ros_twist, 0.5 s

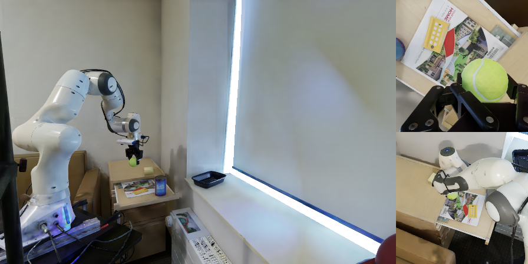R 608 189 132, -3 -2 -100, 0 100 -2, 67. Camera -379 -815 532, 88 45 -13, 46 -89 2

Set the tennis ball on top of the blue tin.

twist: {linear: {x: -0.010, y: -0.105, z: 0.006}, angular: {x: 0.00, y: -0.01, z: 0.00}}
gripper: {position: 0.027}
